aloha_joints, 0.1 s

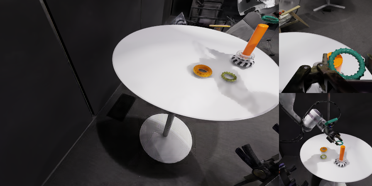R joints 3 16 -7 -118 -70 122 -53, 593 -221 232, 11 -83 -54, -99 -11 -2, 65. Camera 285 530 415, 62 -30 -73, -43 -90 1
[0.048, 0.286, -0.128, -2.066, -1.217, 2.126, -0.919, 0.75]

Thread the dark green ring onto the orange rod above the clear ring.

[0.027, 0.345, -0.139, -1.999, -1.225, 2.148, -0.966, 0.49]
